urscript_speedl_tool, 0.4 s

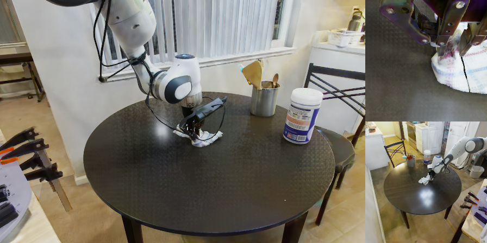R 38 469 760, 10 98 16, 73 -18 66, 22. Camera 506, -2 47 88, 100 3 0

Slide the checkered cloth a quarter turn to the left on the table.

speedl(in_tool([-0.001, -0.034, -0.009, 0.01, 0.00, 0.00]), a=5)
rq_move(255)
